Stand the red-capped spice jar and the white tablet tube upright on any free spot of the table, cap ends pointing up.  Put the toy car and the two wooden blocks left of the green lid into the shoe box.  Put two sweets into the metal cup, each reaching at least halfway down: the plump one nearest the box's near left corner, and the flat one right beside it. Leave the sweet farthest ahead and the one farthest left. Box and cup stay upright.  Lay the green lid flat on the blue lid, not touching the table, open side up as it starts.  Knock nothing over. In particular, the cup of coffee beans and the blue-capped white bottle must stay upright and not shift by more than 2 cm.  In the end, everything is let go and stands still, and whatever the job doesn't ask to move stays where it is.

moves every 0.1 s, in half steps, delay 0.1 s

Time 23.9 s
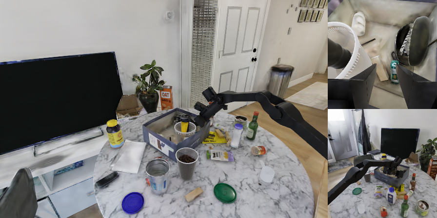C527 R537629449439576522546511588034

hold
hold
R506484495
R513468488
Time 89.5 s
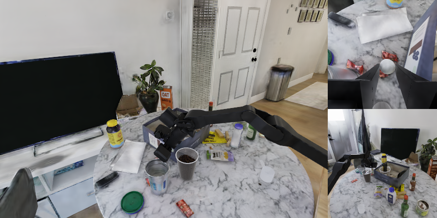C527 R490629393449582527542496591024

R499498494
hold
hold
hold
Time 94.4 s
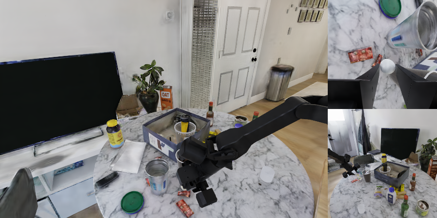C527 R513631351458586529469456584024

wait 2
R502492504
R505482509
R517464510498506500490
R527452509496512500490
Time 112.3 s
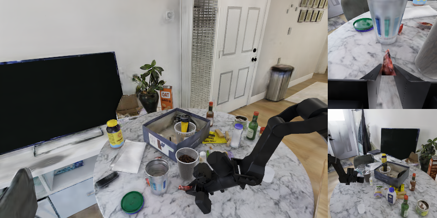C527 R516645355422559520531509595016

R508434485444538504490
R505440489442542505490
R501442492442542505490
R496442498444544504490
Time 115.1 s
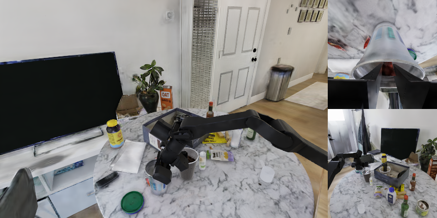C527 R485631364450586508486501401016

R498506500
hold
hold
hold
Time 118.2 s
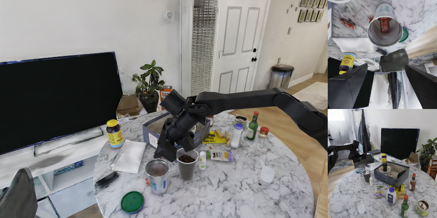C527 R488602363437578509486500401068

hold
hold
hold
hold
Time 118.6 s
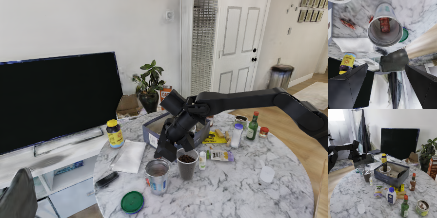C527 R488601363438578509486500401068

hold
hold
hold
hold
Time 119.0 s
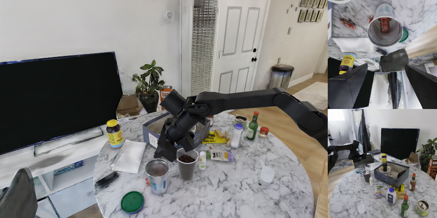C527 R488602363437578509486500401068

done
